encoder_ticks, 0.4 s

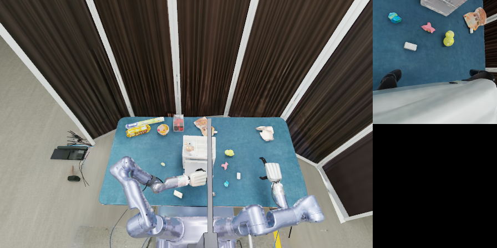R joints 11 -68 -2 -92 -82 90 -13, 341 -395 212, 48 42 -77, 85 -1 52, 105, tips -7 67 139, -11 157 137, -22 85 85, -38 77 76, -54 79 68. L joints -68 -75 -4 -119 65 41 80, 296 -12 188, 43 -2 -90, -4 -100 0, 69, tips -5 82 129, 6 137 143, 19 82 84, 31 76 70, 49 80 63. Camera -117 45 1411, 54 1 -84, 0 -100 -1
2177,1274,2025,1005,1113,3072,1905,105,-7,67,139,-11,157,137,-22,85,85,-38,77,76,-54,79,68,1276,1198,2001,698,2792,2519,2958,69,-5,82,129,6,137,143,19,82,84,31,76,70,49,80,63

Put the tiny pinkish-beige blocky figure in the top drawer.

2177,1274,2025,1005,1113,3072,1905,105,-7,67,139,-11,157,137,-22,85,85,-38,77,76,-54,79,68,1273,1199,2000,696,2790,2517,2954,88,-5,77,133,5,143,143,19,82,84,31,76,70,49,80,63
